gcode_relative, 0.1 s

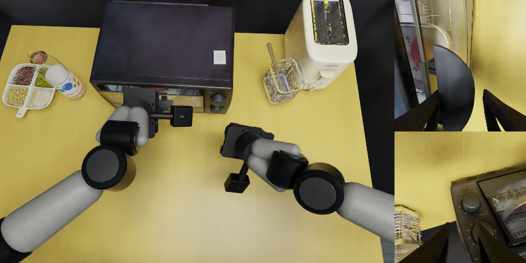R 438 -47 155, 54 22 -81, 6 95 30, 29. L 489 154 168, 47 -2 -88, -88 4 -47, 45. Camera 278 27 703, 28 2 -96, 2 -100 -1

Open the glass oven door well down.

T1 G91 G1 X0.0 Y0.0 Z0.0 A0.0 B0.0 C0.0 S30.2
T2 G91 G1 X-10.1 Y0.2 Z-6.5 A0.0 B-3.5 C0.2 S44.7
